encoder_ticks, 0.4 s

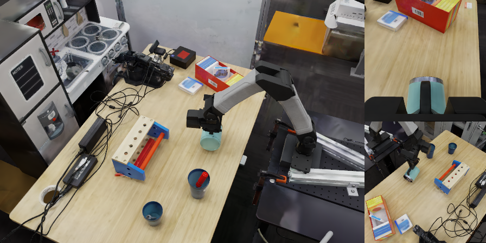R joints 15 123 75 -44 46 94, 376 4 119, 15 -70 -70, -98 -20 -1, 15. Camera 170 835 1178, 24 -59 -77, -93 -37 -1
2213,3444,2898,1544,2569,3118,15

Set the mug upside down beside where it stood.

2076,3341,2967,1410,2230,2978,0
